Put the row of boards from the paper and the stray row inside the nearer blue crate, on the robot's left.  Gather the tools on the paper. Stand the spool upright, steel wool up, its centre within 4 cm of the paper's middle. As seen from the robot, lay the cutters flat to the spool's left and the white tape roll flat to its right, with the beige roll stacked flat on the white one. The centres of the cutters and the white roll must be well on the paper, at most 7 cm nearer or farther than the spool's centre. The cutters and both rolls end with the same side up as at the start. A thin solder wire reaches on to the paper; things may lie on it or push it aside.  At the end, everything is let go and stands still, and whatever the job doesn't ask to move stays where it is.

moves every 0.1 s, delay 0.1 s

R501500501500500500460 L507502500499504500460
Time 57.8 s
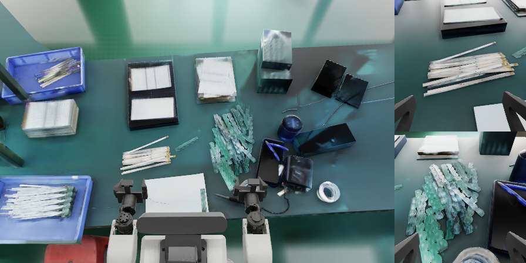C561 R552802357501536593600500499089e546794198 L428806356499538593600502500089e432793198

R502503502499499500460 L515504500498509501460
R505504504498499499460 L521506499497515502469
R507504506497499499474 L522507499496518502489
R508505508497498499490 L521506500496519503500
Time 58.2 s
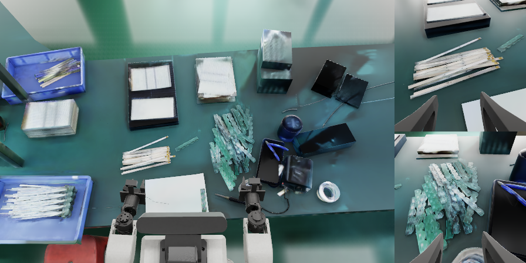C561 R554802358500537593600500500031e547794199 L436807355515541590598503482043e424793199

R509506509497498499500 L519506501496519503500
R511506510496498498500 L518505500497519502500
R510506510495497499500 L516506500497518503500
R510505511495496499500 L516506500496519503500
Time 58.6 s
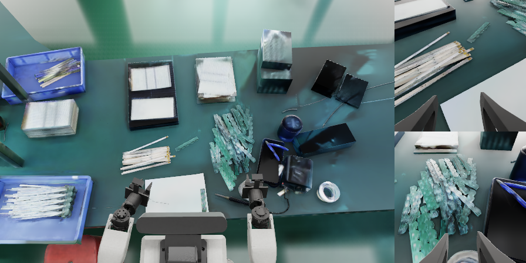C561 R556804360498541591600499502029e551796203 L443809355534546582592504460043e410792203

R512505511495497498500 L515505501496519503500
R512505511495497498500 L512504503497518503500
R511505510495497498500 L512504503497518503500
R511505510494496498500 L514504501496519502500
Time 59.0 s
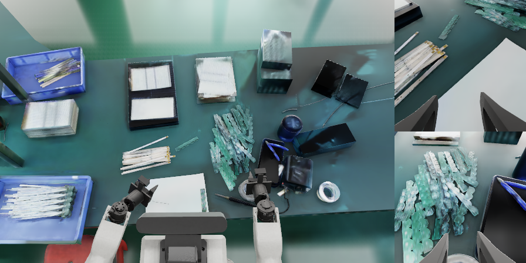C561 R560805364495547588600498507029e557797209 L451812354553551568578503437043e395791212

R511505510494496498500 L512503502496519503500
R512505511494497498500 L510503504497518503500
R512505511494497498500 L510503504497518503500
R512505511494496498500e531497519 L510502504499519503500
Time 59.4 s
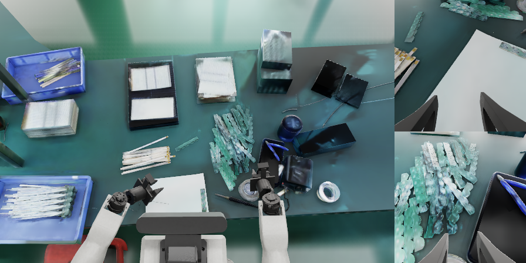C561 R564807368491556583599497512029e566798217 L458814352568558545555499417043e382788226

R513504511494496498500e534495519 L511502504501519504500
R514505511493496497500 L509502505502518505500
R513505511493496497500 L509502505502518506500
R511504510493496498500 L510501505501519506500
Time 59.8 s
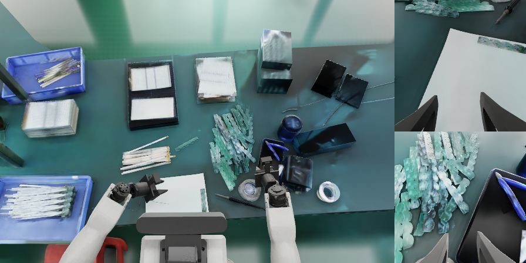C561 R568808372489562578599496517029e575797223 L463816351575560527534500406043e376785238

R510505510493496498500 L510500506502518505500
R512504510494496497500 L509500508502518505500
R512504510494496498500e536487519 L509501506502518505500
R512504509493496498500e553477519 L510501506501518505500
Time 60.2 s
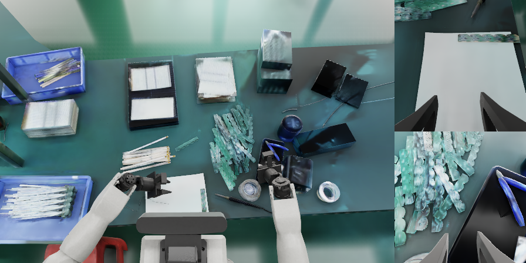C561 R571810376485569571597498523029e586793231 L469818350575566504504501400043e373782254

R515505510493496497500 L511500507502518504500
R518504511493496496500e566462525 L511500507502519504500
R519505511492496496500e563459528 L512501507502519504500
R520504512492495496500e558457530 L515500506502518504500
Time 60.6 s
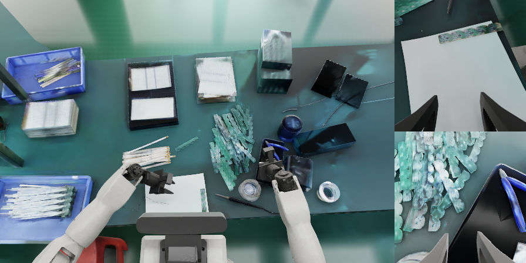C561 R573812378482575564596499528029e603784238 L472819349569570484477500403043e375781267

R522504513492495495500e553457532 L516500506502518504500
R524502515492496495500e547457533 L516500505502519504500
R524500515493496496500e541459533 L516500506502519503500
R524499516494497496500e533463530 L516500506504518502500
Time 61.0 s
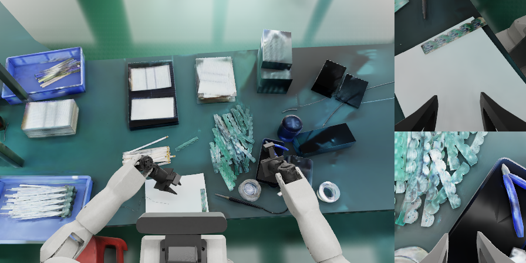C561 R576815381480582554594500535029e618773248 L478821349559574467452499412043e380780279

R523498516495497496500 L516500506506518501500e511490533
R520499515495497497500 L517502503506519501500e509488533
R516500513495497498500e517473525 L515501505505520501500
R516502511494498497500e517472524 L515498508506519501500
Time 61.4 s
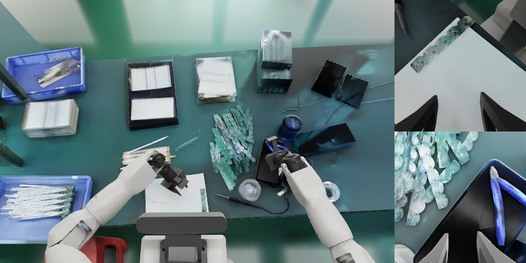C561 R580816385479586546592501540029e626762258 L483823348547577458431503428043e385777290

R521498513495498497500 L519499506506519501500e515488533
R522494517497498497500 L520502501505519501500e514485534
R520497515497498497500 L518502504505520502500
R517501512496498498500 L519498510506519501500
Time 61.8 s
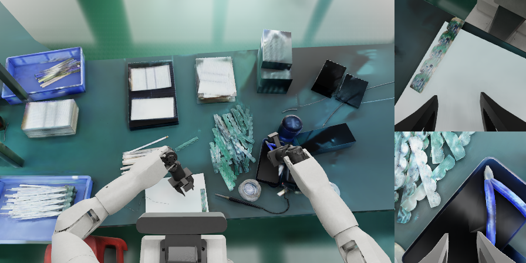C561 R585816390479590539590502544029e630755266 L489825347533581451414505449043e391774301

R517500513496499498500 L523499507506519500500e521484532
R518500513497499498500 L524503501505520501500e520481534
R517496513 L521503502505519502500e520480532
R514496510500500498500 L516496509505512500500
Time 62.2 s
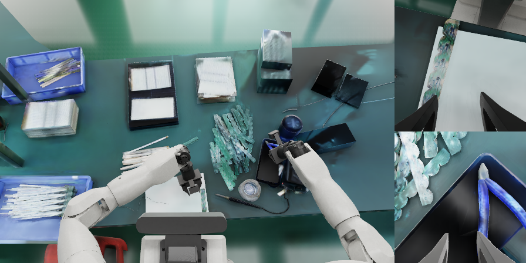C561 R588818393478592534589504546029e631750272 L496828346518584449404505473043e398769311

R510500504e506485508 L515494508504508499500
R506502502e507483508 L512500504503508500500e510483520
R509498504 L510505500501508501500e509480522
R513493508501501498500 L510501503502507501500
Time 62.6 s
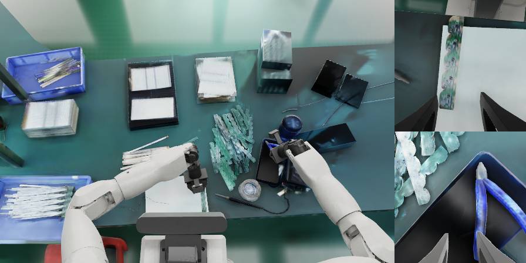C561 R588820393479593531588504547029e632747274 L499830346512585449401505484043e402765317

R510495506 L512493510503505500500
R507500502e504489505 L509496506502504500500e507484516
R506502500e505487505 L508500501501505500500e506482516
R508498503 L506500503502505500500
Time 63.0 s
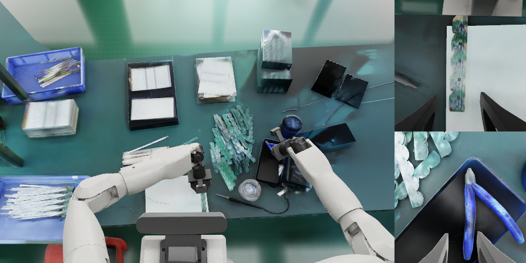C561 R589820393479593530588504547029e633745276 L503830346509586450401505490043e405760322

R510493507 L507496508503503500500
R509496505 L505497504
R507501501e502494502 L503499501e502492506
R506502500e502495502 Le501492506
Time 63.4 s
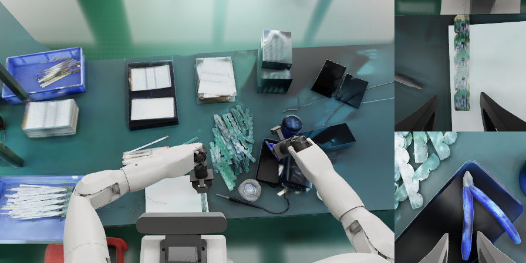C561 R590818395480592532588503547029e633743277 L504828348509587451400506492043e406758325

R505499501 L501499503
R503497503 L502496504
hold
R500503498 L500502499
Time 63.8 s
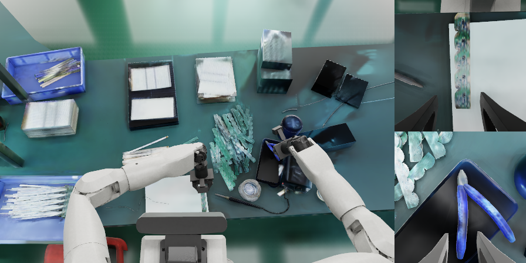C561 R592818396481592533589502546029e634742277 L504828349509587452400506492043e406756326

R500502499
hold
hold
hold
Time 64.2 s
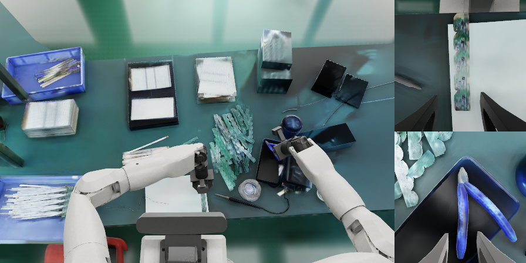C561 R592818395481593533589502546029e634742277 L505828349508587452400506493043e406756326

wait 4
R499504500 L500505493
R499509502499501500500 L500511486499499499500
R498513502 L499515482
R497514503 L498517479
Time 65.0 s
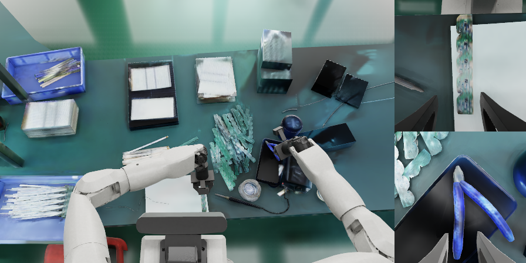C561 R594820396482593532589502545029e633742278 L506830346510587452401507492043e406757325

R495512502e498497507 L497513486
R495510503500501501500e499495508 L499509490500499500500
R498503505 L500509491
R500499509 L499508491
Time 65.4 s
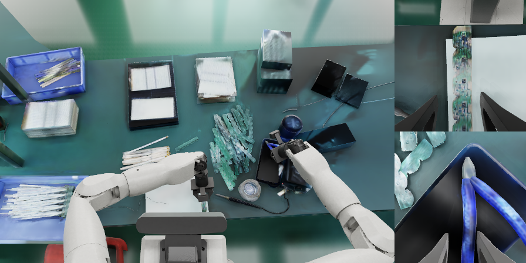C561 R591826395481593531589504544029e632743280 L506835341510587452401507491043e405760323

R499502506 L499508491
R498507502 L499510490
R496507502e499497507 L499508492
R496507502e499495508 L499507493
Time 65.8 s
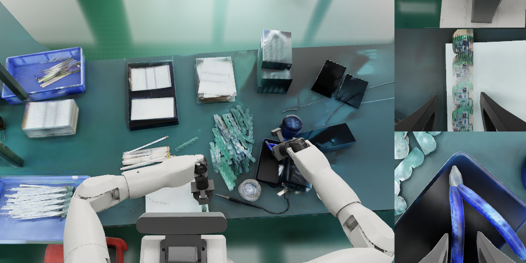C561 R592826397481593532590503544029e632742281 L506837339510587452401507491043e405761322

R498504503 L500506494
R497505503 L499506495
R496506501 L499507495
R496506501 L500507494
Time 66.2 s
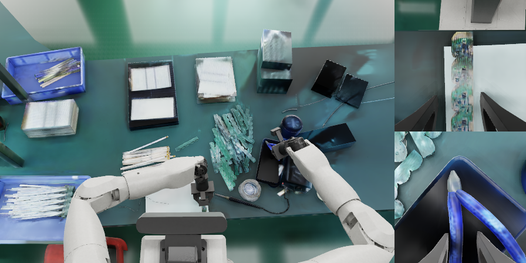C561 R592827399481593533590503544029e632740283 L506838338510587452401507492044e405762321

R495506500e499496506 L500507494e499508493
R495506500e500494506 L500507493e500508493
R496503501 L500507493
R496503500 L500507493
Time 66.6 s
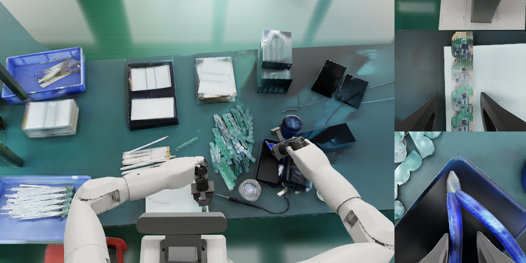C561 R592827399481593532590503543029e632739284 L506838338510587452401507492044e405763320

R496504499 L500507493
R496503498500499500471 L500507493500499500473
R496503498500499499471 L500507494500499500472
R500503498500500498484e502493503 L503505495499499499484
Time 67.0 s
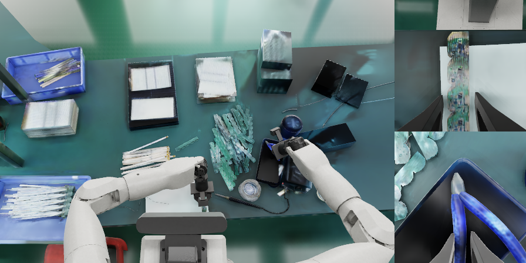C561 R591827399480592532590504544010e632738284 L505838338510587452401506491022e405763320

R502503499500500499491e502492504 L501505495499500500495
R502504498500500499491 L501506495499500500495
R502504499500500499491 L501506495499500500495
R501504499 L501505495500499500505
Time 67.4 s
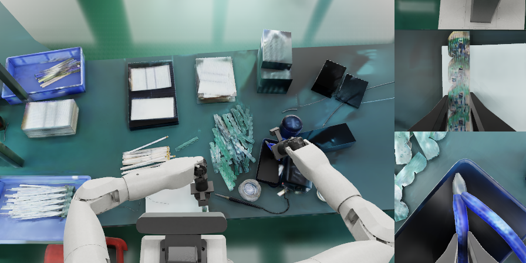C561 R591827399480592532590504544010e633737285 L505838338510587452401506491022e405763320

R501505499 L501505495
R500500500500500500491 L500500500
hold
hold
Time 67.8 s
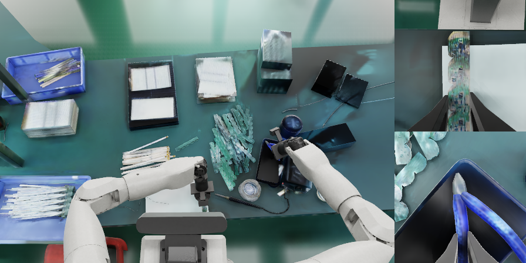C561 R591827399480592533590504544010e633737285 L505838338510587452401506491022e404763320

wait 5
R500496500500500500504 L499494499
R500491500 L497486499
R496482499 L485479500
R491476497 L475476501
R482478495 L464480504501496502500
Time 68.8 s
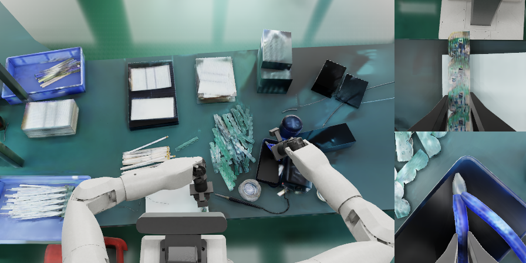C561 R589824397481593531590503544010e634736284 L502832336511587452401507491022e399761319

R475482494 L459486505500492502500
R470488491e502492503 L458490501499490502500
R469494490499497501500e501493505 L458493500499488502500e459485486
R470496491500497501500 L459493499500487502500e459485483
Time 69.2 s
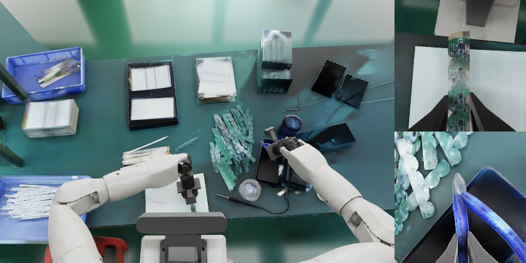C561 R581821394481593531590503544010e634734283 L490828338515587453402506480022e387756316

R471491498502498501500 L458494499500485502500
R469496494501497502500 L458493501500484502500
R465500490499496502500 L458494500499482502500
R465501489499497501500e496499509 L458496497498482502500
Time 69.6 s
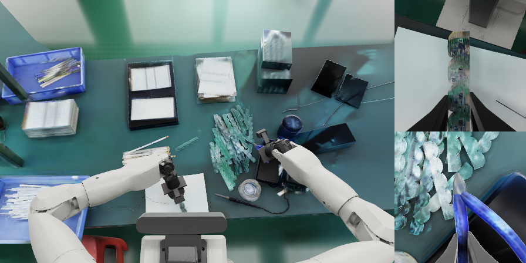C561 R571819392481593533588502547010e634734285 L474825339525588459410505456022e370751307

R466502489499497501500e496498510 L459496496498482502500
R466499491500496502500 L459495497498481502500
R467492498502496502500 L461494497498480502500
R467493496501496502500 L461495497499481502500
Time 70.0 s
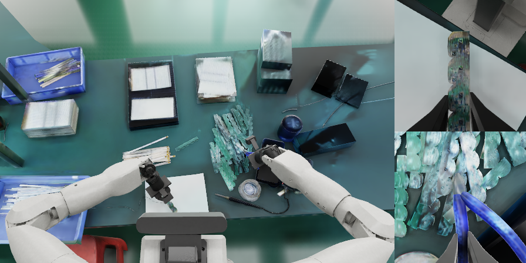C561 R560822386479593530586503551010e632736287 L460823338534587465425503434022e358746296

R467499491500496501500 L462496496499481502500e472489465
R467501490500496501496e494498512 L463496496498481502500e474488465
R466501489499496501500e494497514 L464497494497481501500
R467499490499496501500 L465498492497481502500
